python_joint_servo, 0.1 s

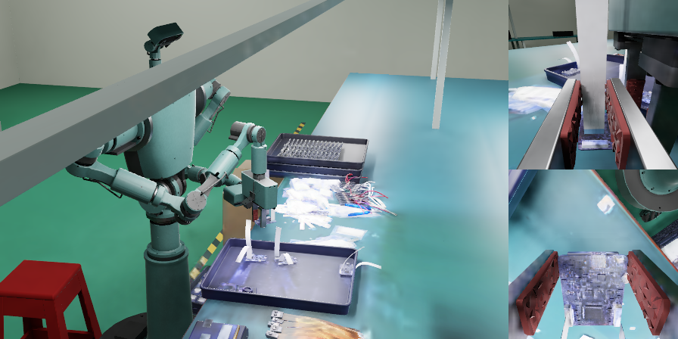R joints 152 -111 34 73 46 -119 24, 377 -74 62, 1 0 -100, -76 65 -1, 40. L joints -58 -110 147 -110 36 12 2, 380 -24 99, 76 -65 0, -65 -76 0, 13. Camera 942 -1678 852, -32 88 -34, 94 34 0
right.servo_j([2.653, -1.929, 0.595, 1.276, 0.807, -2.071, 0.418])
right.gripper.move(0.040)
left.servo_j([-1.006, -1.913, 2.562, -1.917, 0.636, 0.216, 0.030])
left.gripper.move(0.013)

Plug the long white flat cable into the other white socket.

right.servo_j([2.654, -1.935, 0.595, 1.278, 0.808, -2.073, 0.421])
right.gripper.move(0.000)
left.servo_j([-1.008, -1.910, 2.558, -1.912, 0.637, 0.213, 0.031])
left.gripper.move(0.010)
